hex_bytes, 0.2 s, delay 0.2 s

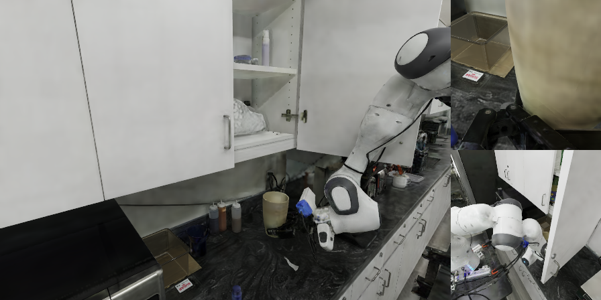R 162 469 730, -81 37 45, 48 -3 88, 75. Camera 685, -1 23 97, 100 2 0

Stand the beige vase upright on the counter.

71B7C586A7F27EE81D9B1
